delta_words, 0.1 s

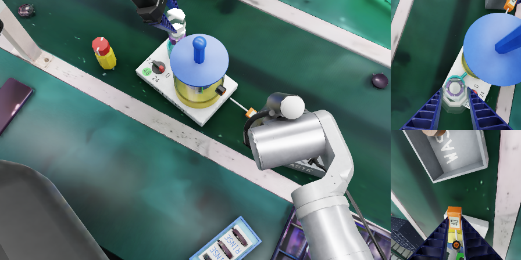R 144 772 284, 5 91 41, -61 35 -71, 22. L -44 709 496, 49 86 -12, -22 -1 -98, 42. Camera 869, 0 95 32, 100 0 0

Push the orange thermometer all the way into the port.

R left 4 up 2 away 1 cw 1 close 22 L right 0 close 12
